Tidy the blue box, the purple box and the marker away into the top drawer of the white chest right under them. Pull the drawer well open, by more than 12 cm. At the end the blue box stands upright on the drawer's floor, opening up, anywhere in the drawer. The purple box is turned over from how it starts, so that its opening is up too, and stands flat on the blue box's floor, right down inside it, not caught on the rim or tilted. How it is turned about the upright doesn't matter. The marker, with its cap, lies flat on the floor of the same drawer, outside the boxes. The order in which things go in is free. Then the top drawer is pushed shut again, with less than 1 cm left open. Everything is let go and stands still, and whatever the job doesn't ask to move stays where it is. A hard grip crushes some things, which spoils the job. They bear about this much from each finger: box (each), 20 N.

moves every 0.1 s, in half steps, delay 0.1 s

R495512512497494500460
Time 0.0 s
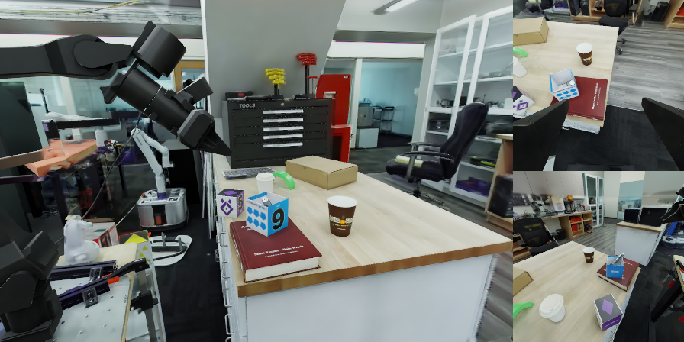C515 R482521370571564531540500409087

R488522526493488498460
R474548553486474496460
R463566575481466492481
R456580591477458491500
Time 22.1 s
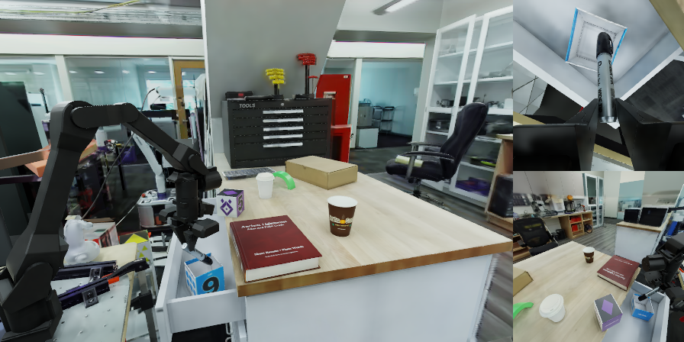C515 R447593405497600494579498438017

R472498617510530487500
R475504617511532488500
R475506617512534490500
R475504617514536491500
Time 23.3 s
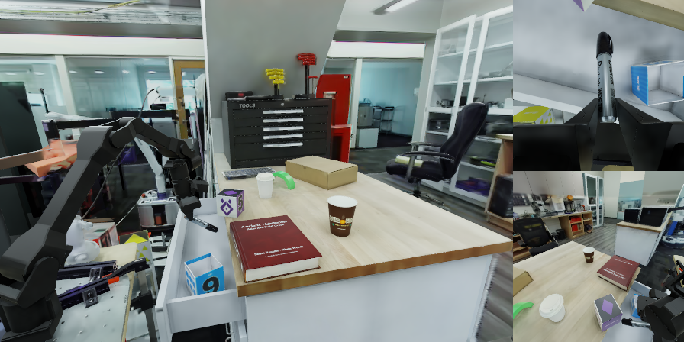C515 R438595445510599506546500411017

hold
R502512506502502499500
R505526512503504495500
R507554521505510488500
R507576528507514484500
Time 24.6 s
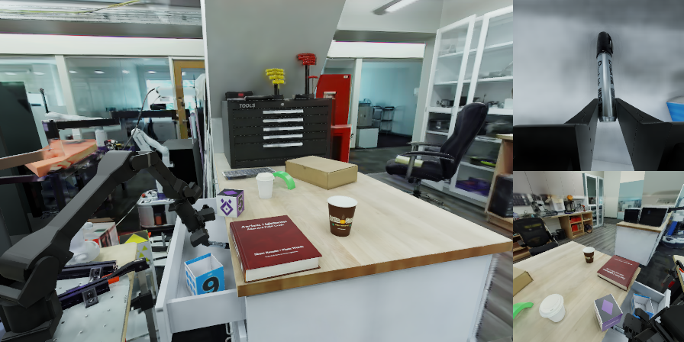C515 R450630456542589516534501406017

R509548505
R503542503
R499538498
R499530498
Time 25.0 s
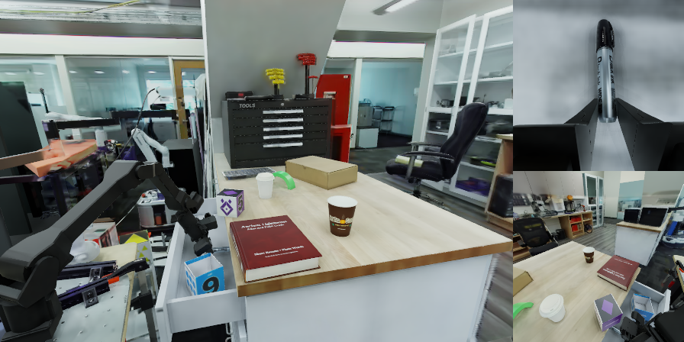C515 R451638457544588517534501406017

R499518498
R499508496
R499504496
R497504497
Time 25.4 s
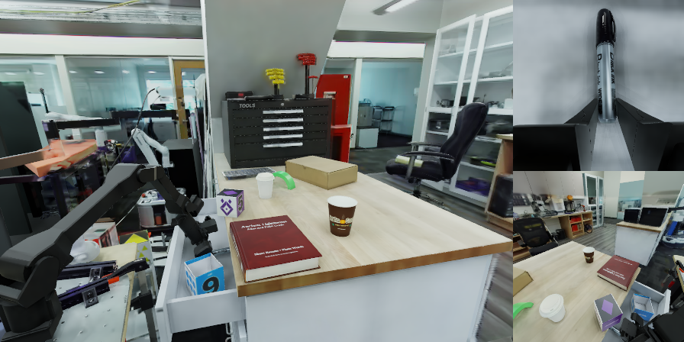C515 R451640457544588517534502406017

R499506496
R499504498
R500504497
hold
R499502498500500500540
R500500500500500500540
R493486498500500500540
R486470496500502500535
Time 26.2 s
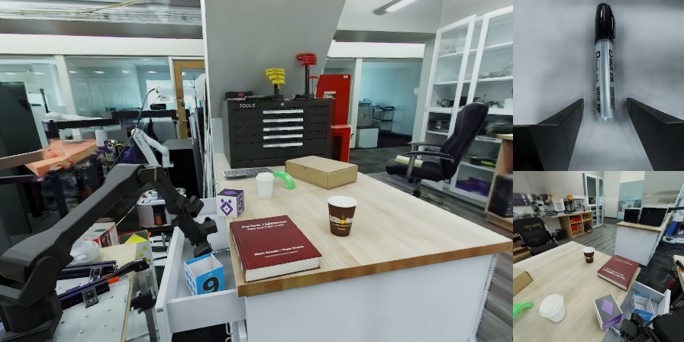C515 R451640456544588517534501406066

R470440489500502500519
R456414487502500499506
R446398482
R442390480
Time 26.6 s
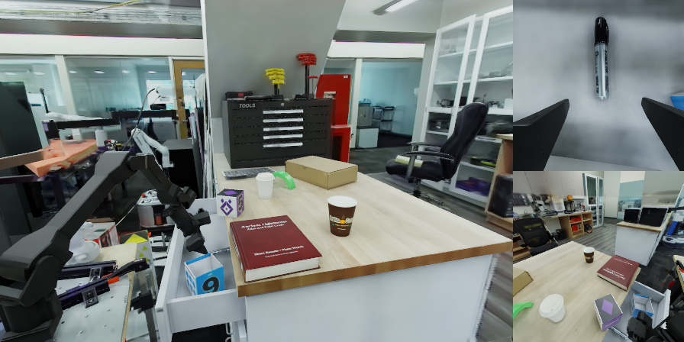C515 R443625454544588516533501406086

R458382475504494502500
R476380471508488504500
R520388465521476503500
R553398461530466501500
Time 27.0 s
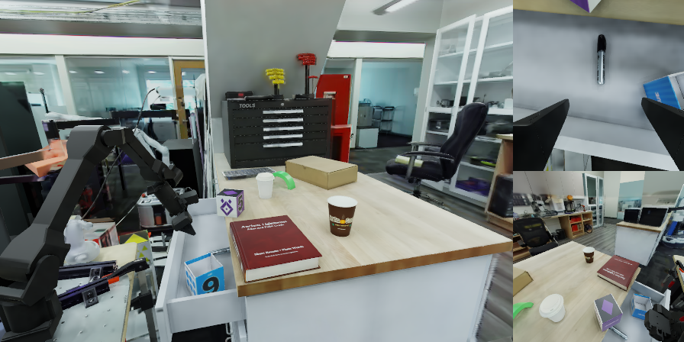C515 R441600447539587529544510411086

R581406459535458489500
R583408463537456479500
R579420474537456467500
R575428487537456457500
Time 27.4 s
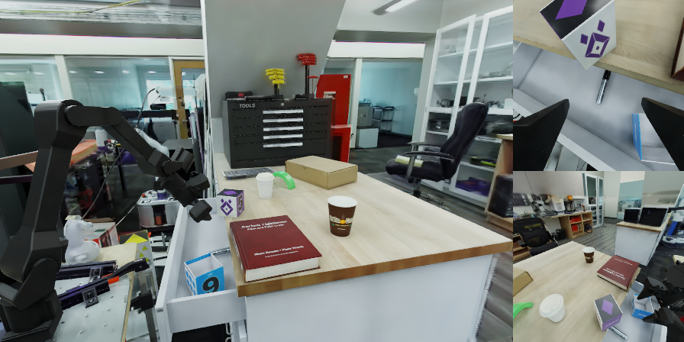C515 R455585441537573558567522429086

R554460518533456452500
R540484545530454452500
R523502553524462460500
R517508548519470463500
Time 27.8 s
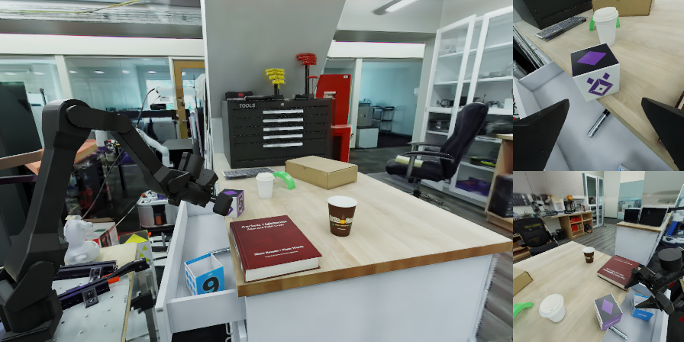C515 R465581449534545583591508459086

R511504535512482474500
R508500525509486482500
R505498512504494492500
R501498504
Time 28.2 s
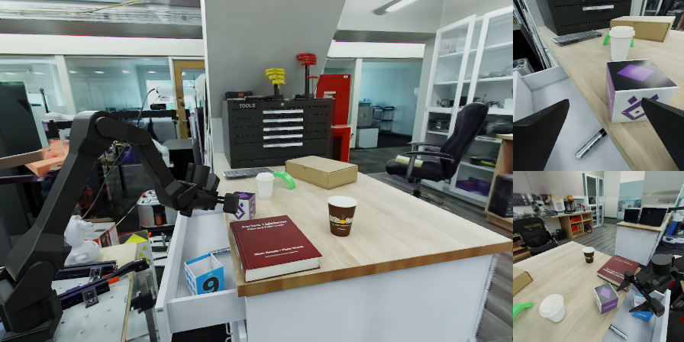C515 R466582453531538587594501467086

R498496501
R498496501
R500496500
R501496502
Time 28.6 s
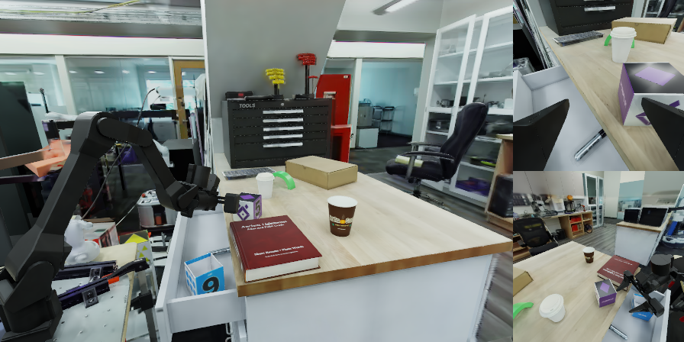C515 R466582453531538587594500467086

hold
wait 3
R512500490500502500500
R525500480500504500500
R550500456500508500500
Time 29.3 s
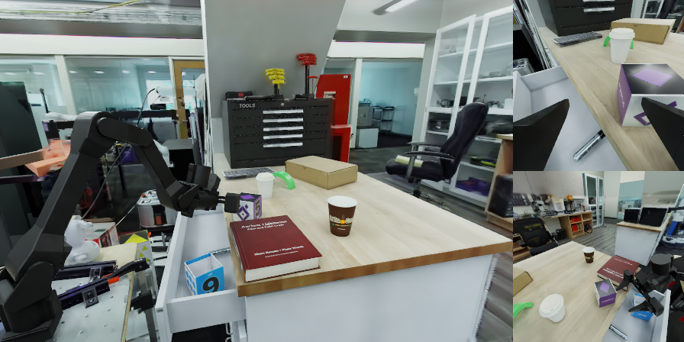C515 R469582451532538587594501465086

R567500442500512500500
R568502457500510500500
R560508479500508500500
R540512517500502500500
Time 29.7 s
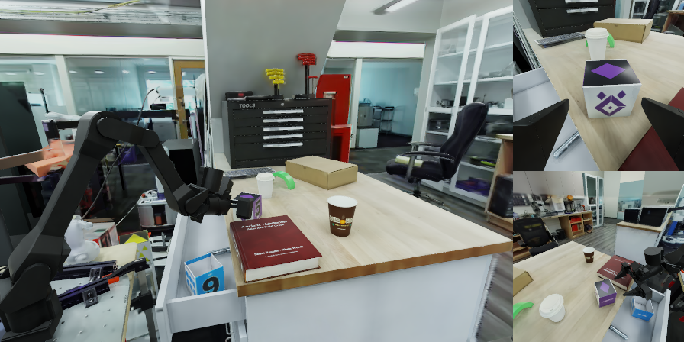C515 R482582443538537585591501459086

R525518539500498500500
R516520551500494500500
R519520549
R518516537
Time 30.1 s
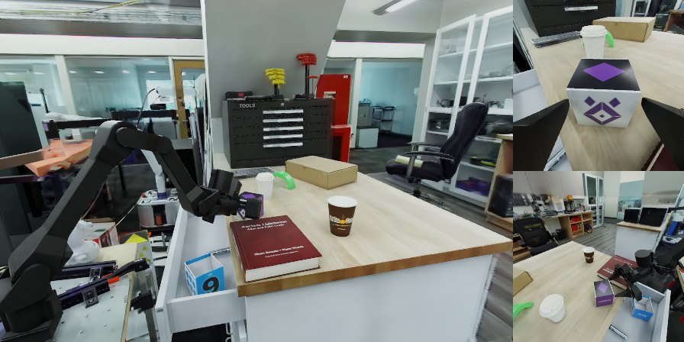C515 R486586452536537585592501460086

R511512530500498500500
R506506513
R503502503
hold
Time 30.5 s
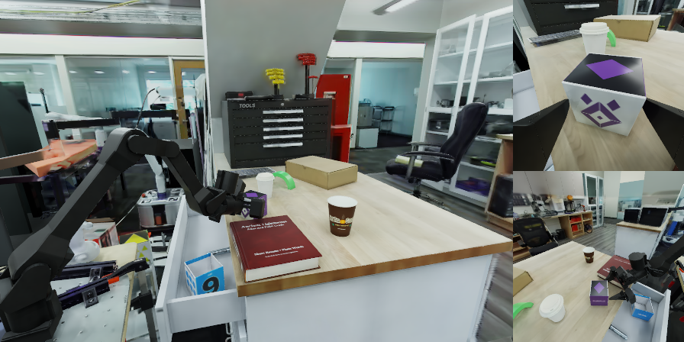C515 R488588455536537586592501461086

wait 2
R494496489
R489492480
R485488479500518500500
R483484486500534503500
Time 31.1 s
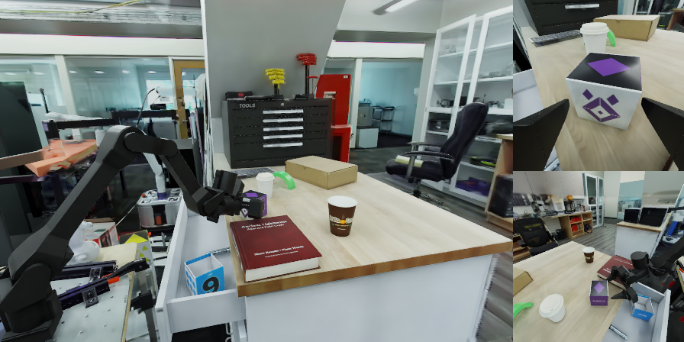C515 R486586452538538584591500458086

R484484493500538503500
R485486494501534502500
R491492495503524500500
R493496498503516500500
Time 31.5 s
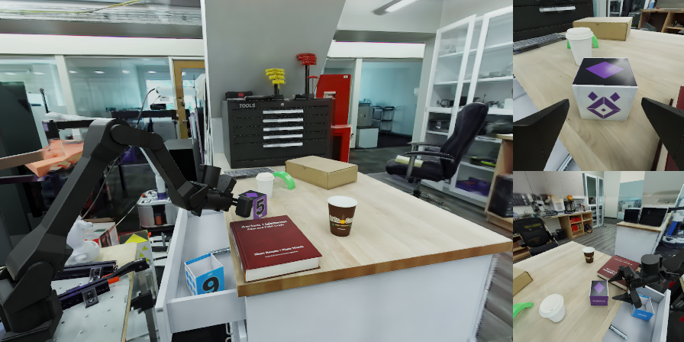C515 R483583451558537573578501438086

R497498500500508500500
hold
hold
hold
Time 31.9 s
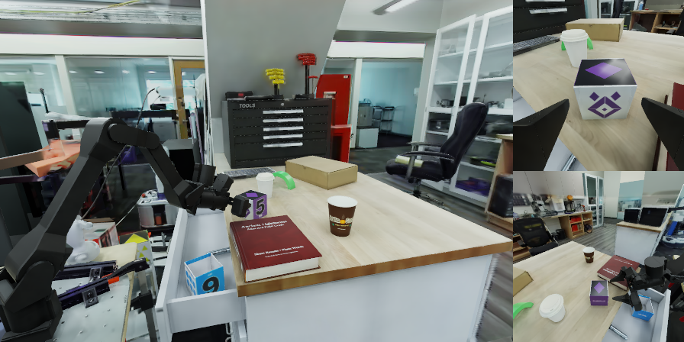C515 R482583451560537571576501435086

hold
R510504510
R521510522
R531516534
R534518542500502500500
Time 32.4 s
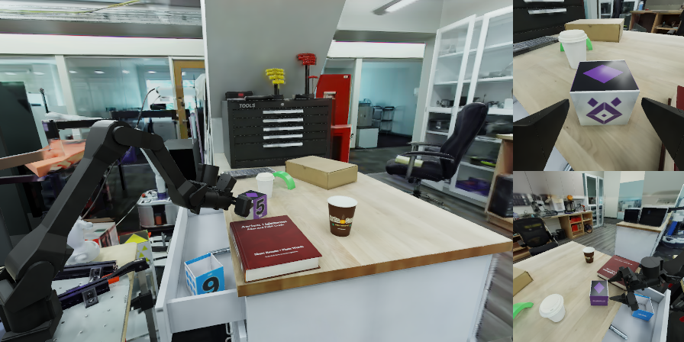C515 R486585455560537571576501435086

R531518534
R523514525
R513508513
R504504505
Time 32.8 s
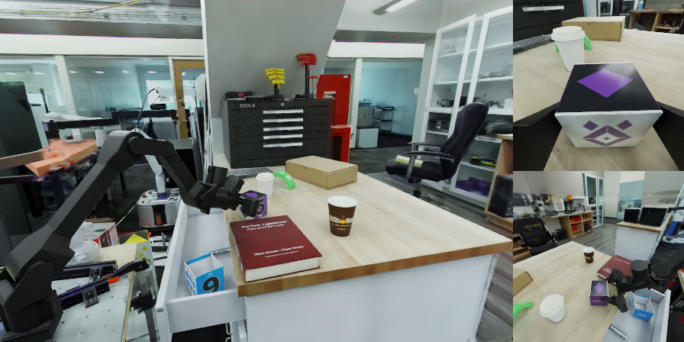C515 R491588461560537571576501435086

hold
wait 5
R500502500501500502495
R500500500501500502495
R498498501500500500493
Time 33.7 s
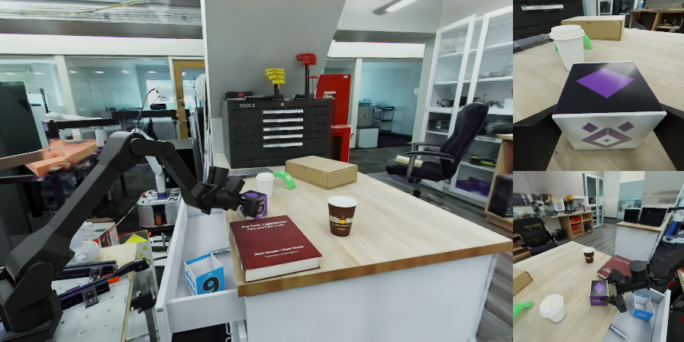C515 R491588461560537571576501435080

R500498500500500500495
R500500500500500500495
hold
R500500500500500500506
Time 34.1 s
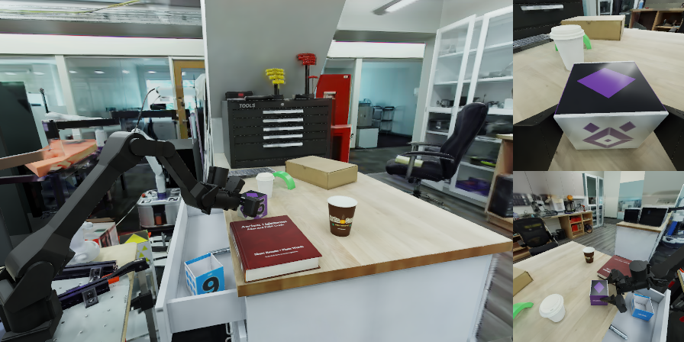C515 R491588461560537571576501435079

hold
R497484497
R496470495
R497446474494502505500
R496432454485504510500
R499442418468506524500
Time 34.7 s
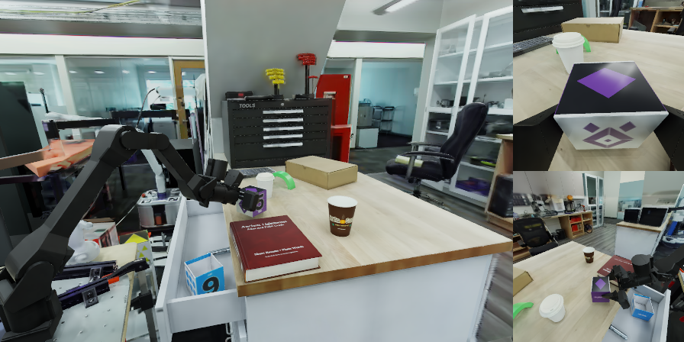C515 R490578456560543568575500434079

R502456395456508534500
R505468384453512541500
R505476387455512543500
R509488391456512544500
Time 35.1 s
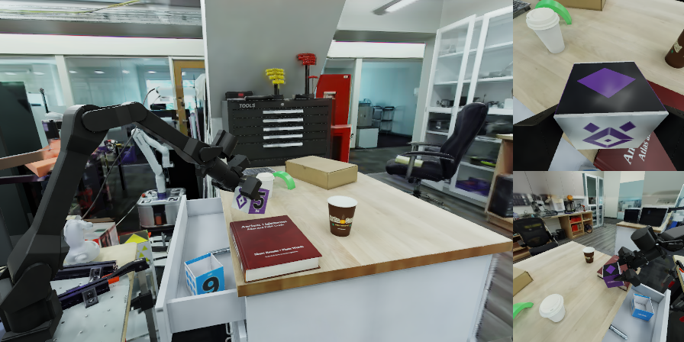C515 R491571434548575545570499429079

R512496392457514546500
R514506398462516545500
R515512405464516545500
R512514423472514539500
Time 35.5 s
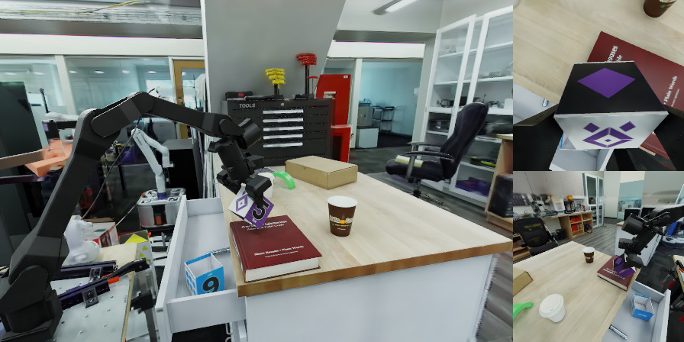C515 R494571413524595518562499422079

R510510437477512532500
R507508458485508523500
R504506473491504515500
R503504487498502507500
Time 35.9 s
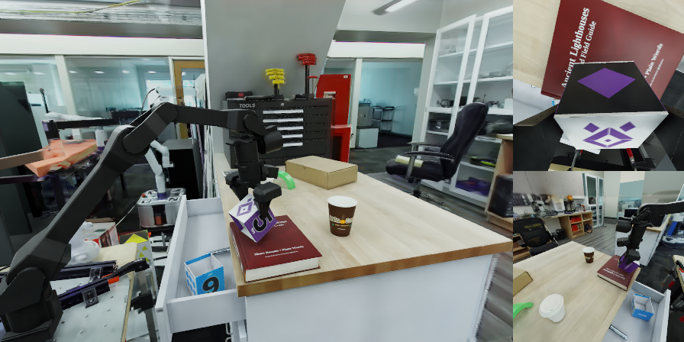C515 R496572403507600505557500418079

R500500497
hold
hold
hold
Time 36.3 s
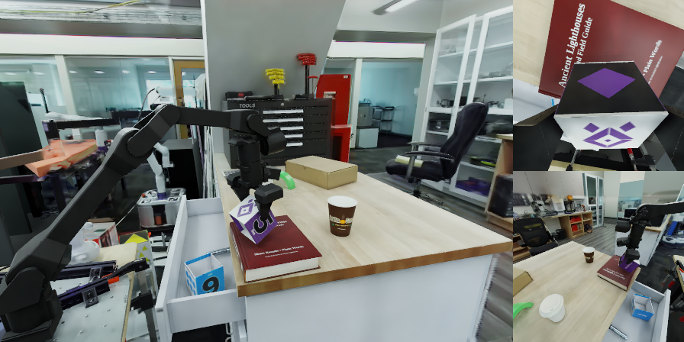C515 R496572403507600505557500418079

hold
R500510503
R500522503
R509524508502500496500
R519520513503500495500
R522520518505500493500
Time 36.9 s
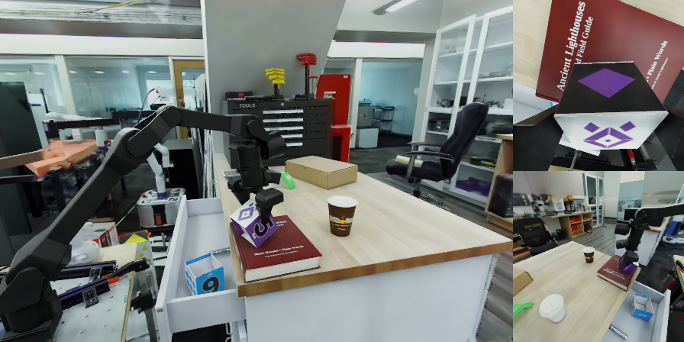C515 R497575405509599506557500418079

R524524517505500493500
R521524516505500493500
R516524513503500495500
R507516505
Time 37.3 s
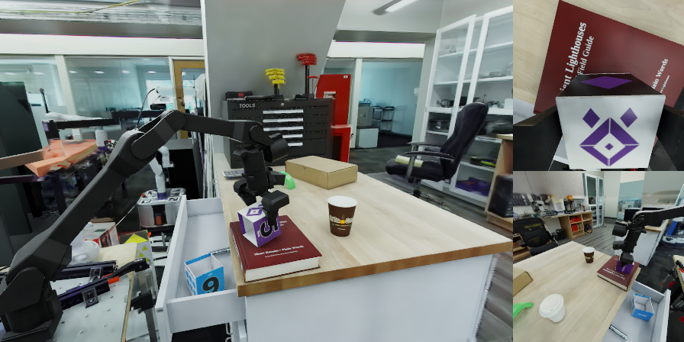C515 R502579408515598511557500418079

R500510500
R499506498
R499506498
R499506498
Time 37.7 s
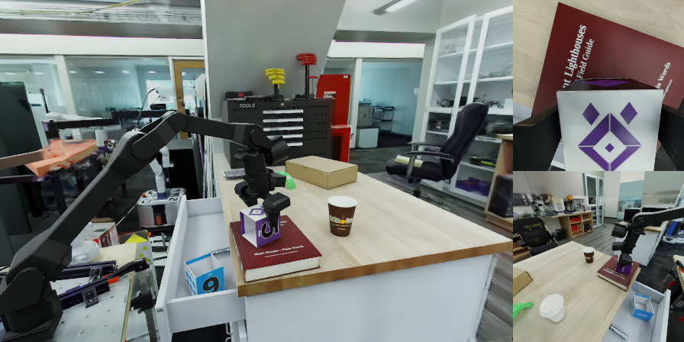C515 R502580408515598511557500418079

R499504498
R497504500
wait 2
R502500499500500500514
R500500500500500500507
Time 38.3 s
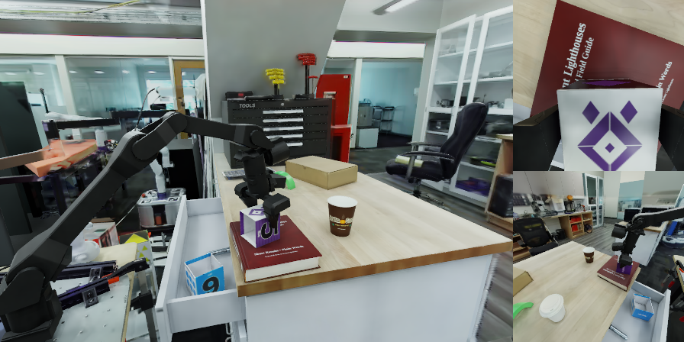C515 R502580408514598510557500418081

R500498500500500500505
hold
R501496502
hold
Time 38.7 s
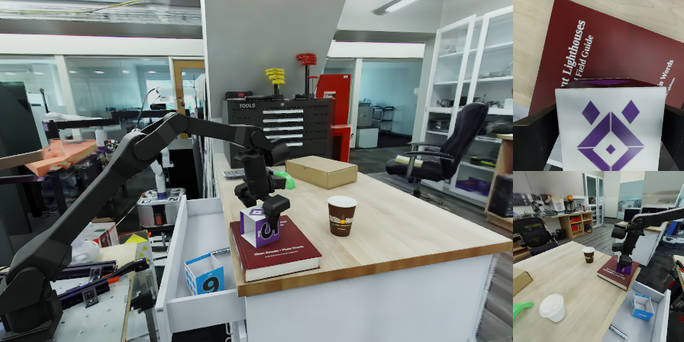C515 R502581408514599510557500418086

R497498500505500493500
R496500498508500488500
R493502495518500475500
R490504490525500467500
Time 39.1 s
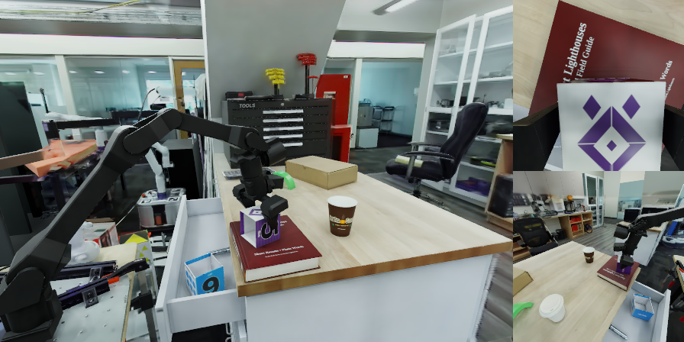C515 R500581407526595518557500418086

R485504489531500456500
R483502486535500451500
R483504486536500449500
R483502486535500451500
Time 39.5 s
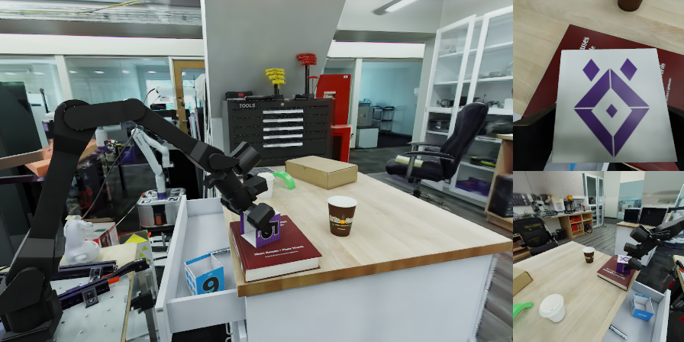C515 R497582405551578536557501418086

R482502484534500454500
R480502485533500455500
R483502488526500463500
R487502490520500471500
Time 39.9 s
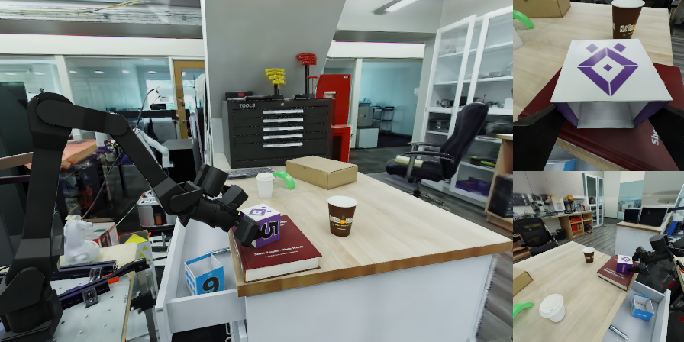C515 R494582402572547552558501418086

R492500494515500480500
R493500495510500487500
R499500496505500493500
hold
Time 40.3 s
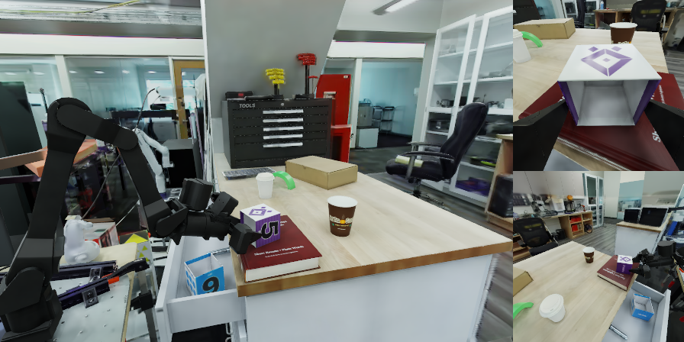C515 R493582402575537554558501418086

hold
hold
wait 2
R499502498500500500495
R499500498500500500495
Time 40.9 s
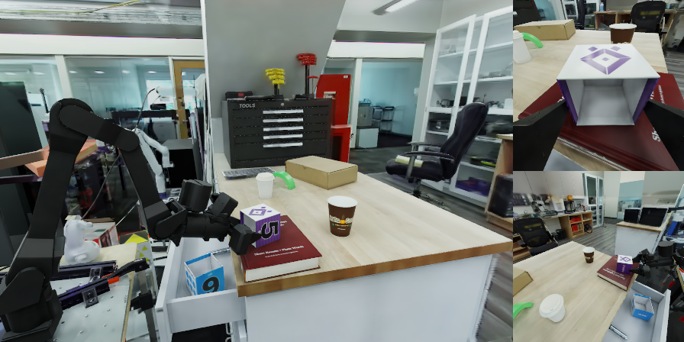C515 R493583401575537554558501418081

R500500500500500500494
R501498502500500500495
R500500500500500500495
R500500500500500500506
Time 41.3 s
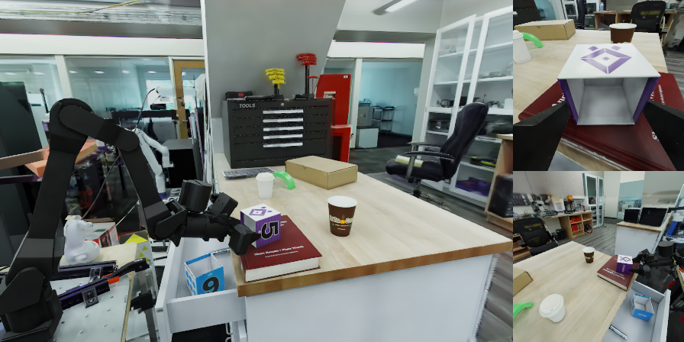C515 R493583401575537554558501418079

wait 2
R493486498
R489468493
R478442489489496496500
R470424489479492494500
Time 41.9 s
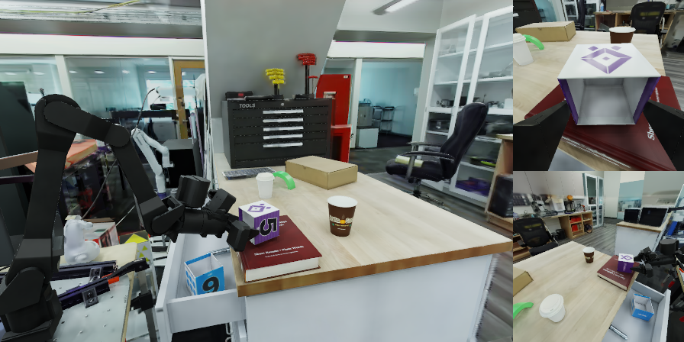C515 R490574400575539554560497420079

R460442499450476484500
R459466510427462475500
R460482517418450469500
R463488518421448470500
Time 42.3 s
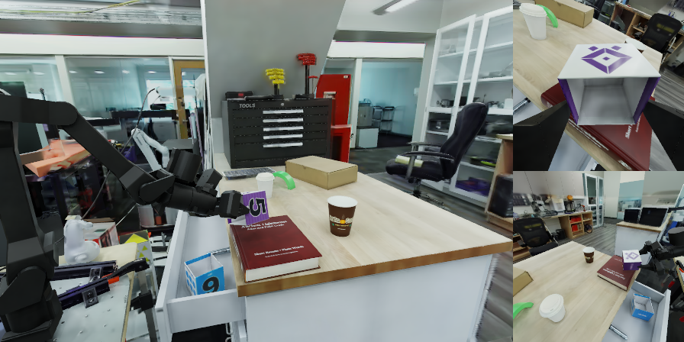C515 R482568402567553553575454452079

R464494519423444470500
R463496521425438469500
R463502518427436472500
R464506519430434472500
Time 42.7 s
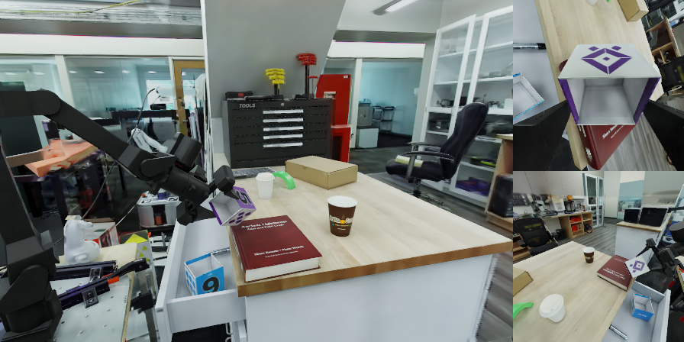C515 R475567405557565550572431508079

R464512519432432474500
R466518518432430474500
R464524516433428475500
R466526518436426475500
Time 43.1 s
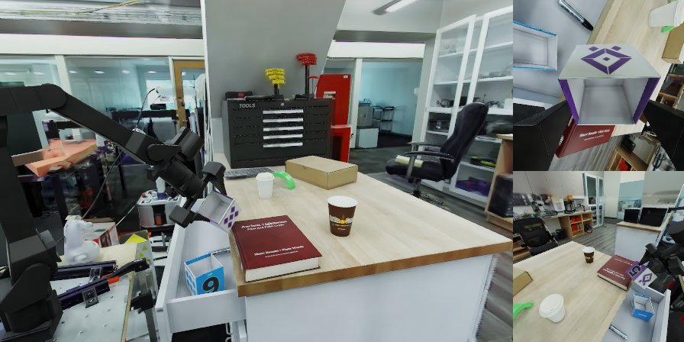C515 R467571410545580541534443575079

R466530518438424478500
R467534517439422480500
R466538518442418483500
R467538517446416485500
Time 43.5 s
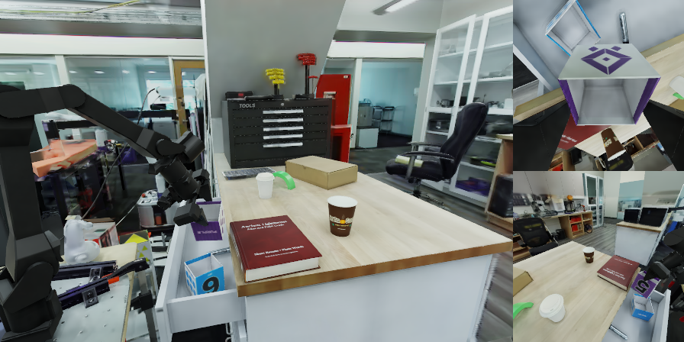C515 R461577413536588530486473595079

R469552515454426488500
R476564515461436491500
R489570509478464495500
R497568505490486498500
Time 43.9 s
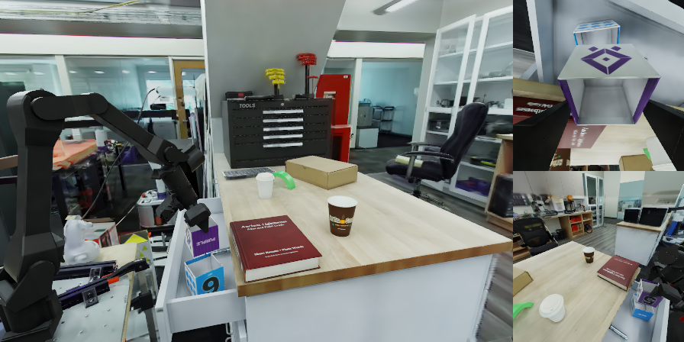C515 R455589416530593521444499583079

R501552502
R500536500
R500518500
R503506500
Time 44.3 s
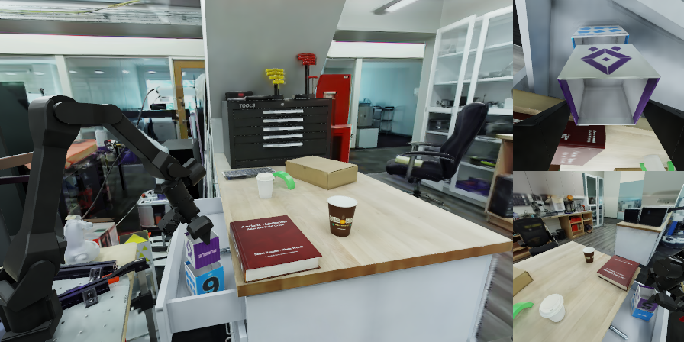C515 R455597416530593520444500583079

hold
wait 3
R502504496
R504508492
R502514490
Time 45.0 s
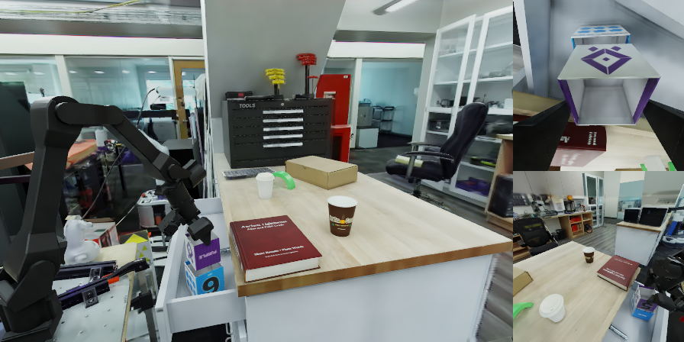C515 R456598415530593520445500583079

R501518492
R501518494
R500518497
R500526500
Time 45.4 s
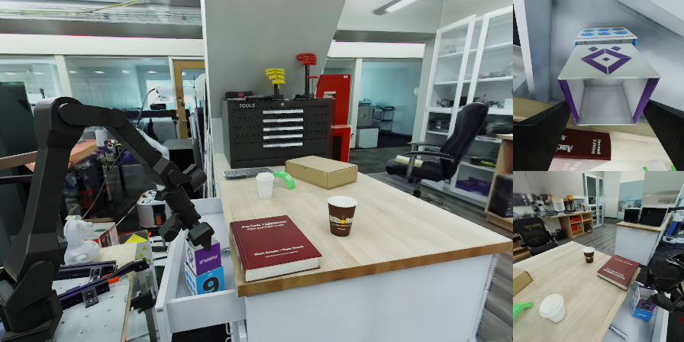C515 R456602414531593520445500583079

R499536498
R498544501
R501552502
R500550500
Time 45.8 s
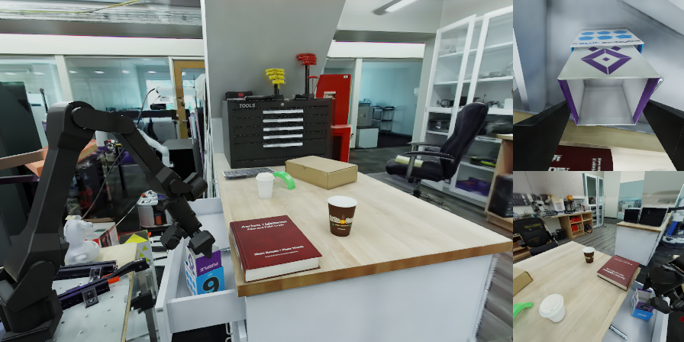C515 R456609414530593520445500583079

R500544500
R498534501
R499528498
R499514498
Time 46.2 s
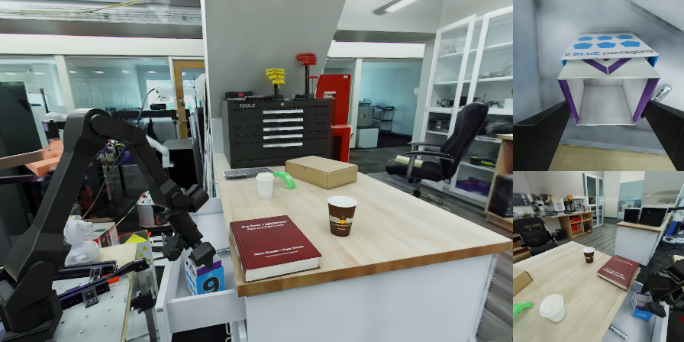C515 R456616414530593520444500583079

R499506498
hold
hold
R500500500498500501514
R500498500498500501507
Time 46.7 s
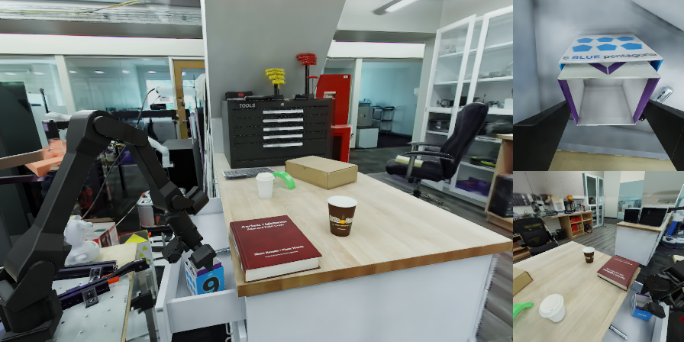C515 R456617414530593520444500583080

R500498500500500500505
hold
R499484498
R499470498
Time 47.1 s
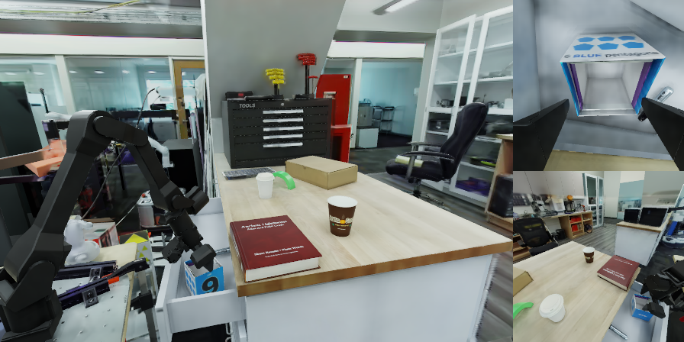C515 R456616414530593520444500583086

R498448501
R500434500
R500444500
R502462499
